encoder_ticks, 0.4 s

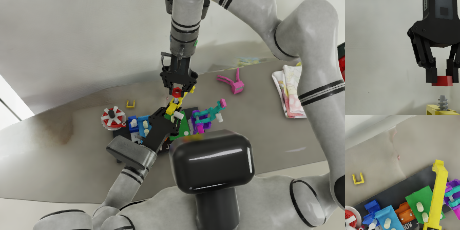R joints 110 84 -132 -35 -71 -107 -107, 341 -9 238, -11 9 -99, -42 -91 -4, 23. L joints 2 -94 155 114 102 -29 -120, 326 4 171, 77 -64 0, -64 -77 0, 22. Camera -61 85 870, 47 -9 -88, -20 -98 0
3296,2998,544,1645,1235,836,832,23,2076,975,3813,3343,3207,1722,682,22

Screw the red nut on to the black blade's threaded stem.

3285,2999,543,1625,1235,847,842,0,2076,975,3813,3343,3207,1722,682,0
